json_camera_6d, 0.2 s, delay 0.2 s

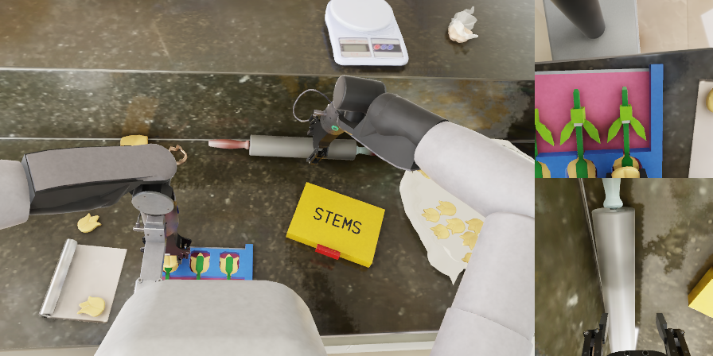R 101 -74 992, -24 26 93, -6 96 -28, 57. L -191 157 852, -10 57 82, -100 -5 -8, 32. Camera 846, 9 -56 -82
{"right": {"position": [0.101, -0.074, 0.992], "rotation": [0.968, 0.128, 0.217, -0.064, 0.958, -0.280], "gripper": 0.057}, "left": {"position": [-0.191, 0.157, 0.852], "rotation": [0.008, 0.822, -0.570, -0.995, -0.048, -0.083], "gripper": 0.032}}

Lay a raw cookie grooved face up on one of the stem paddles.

{"right": {"position": [0.099, -0.085, 1.000], "rotation": [0.967, 0.114, 0.229, -0.052, 0.964, -0.259], "gripper": 0.058}, "left": {"position": [-0.192, 0.157, 0.852], "rotation": [0.010, 0.821, -0.571, -0.995, -0.048, -0.085], "gripper": 0.030}}
